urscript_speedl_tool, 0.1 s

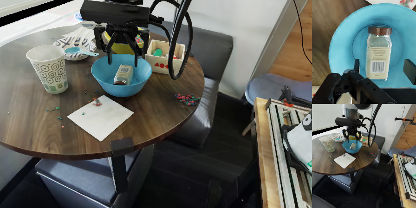R -69 288 488, 2 100 -1, -100 2 7, 71. Camera 372, 6 67 74, 100 -9 0

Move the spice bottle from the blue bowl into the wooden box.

speedl(in_tool([0.004, -0.003, 0.066, 0.00, 0.01, 0.10]), a=5)
rq_move(49)
